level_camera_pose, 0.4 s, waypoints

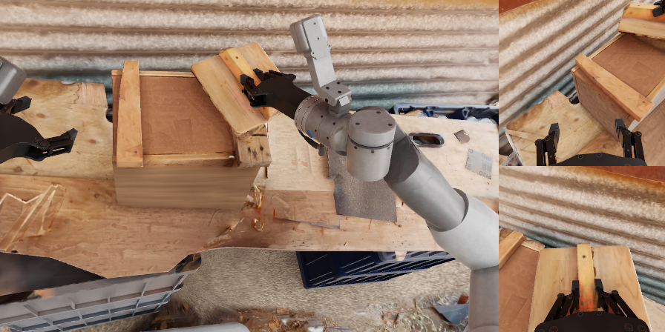R 171 589 437, -48 53 70, 82 0 57, 19. L -127 589 308, 44 53 73, 86 -1 -52, 72. Camera 871, 25 88 41, 96 -27 0
R543647359452553570582500557019 L468647327544553573586499448072

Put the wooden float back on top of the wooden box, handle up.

R543651359452553570582500557000 L468647327544553572586499448072
